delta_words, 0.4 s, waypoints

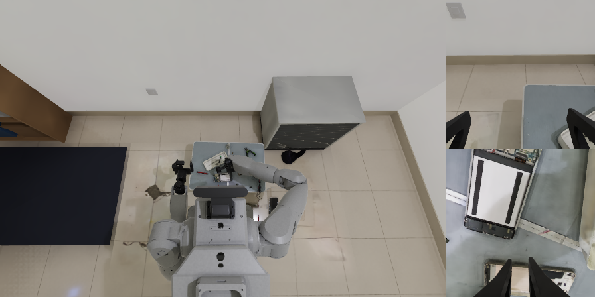R 65 1475 388, 1 100 -2, -36 2 93, 15. L -252 1274 392, 0 37 93, 100 0 0, 89. Camera 1558, 1 93 36, 100 -1 0

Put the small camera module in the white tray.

R right 74 down 5 near 56 tipaway 1 cw 4 tipright 3 open 1 L open 1
